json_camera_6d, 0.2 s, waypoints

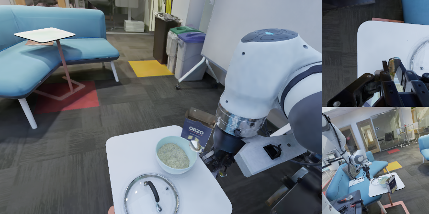R 153 170 452, -2 81 59, -93 20 -32, 15. Camera 546, 12 -80 -58
{"arm": {"position": [0.153, 0.170, 0.452], "rotation": [0.375, 0.550, -0.746, -0.927, 0.204, -0.316], "gripper": 0.015}}

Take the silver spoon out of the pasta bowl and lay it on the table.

{"arm": {"position": [0.165, 0.188, 0.450], "rotation": [0.175, 0.670, -0.721, -0.981, 0.057, -0.185], "gripper": 0.000}}
